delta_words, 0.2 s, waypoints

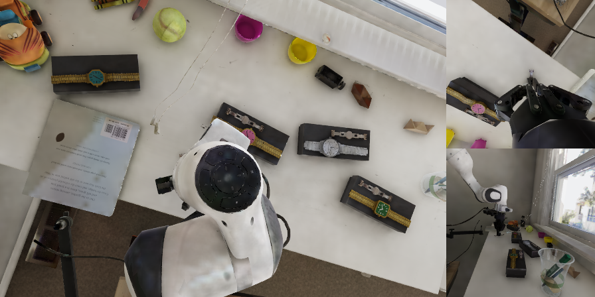R 80 696 -5, 0 100 0, -97 0 -24, 12. Camera 709, 21 98 7, 98 -21 0

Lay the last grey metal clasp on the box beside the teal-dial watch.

R left 11 up 33 away 16 ccw 8 close 12
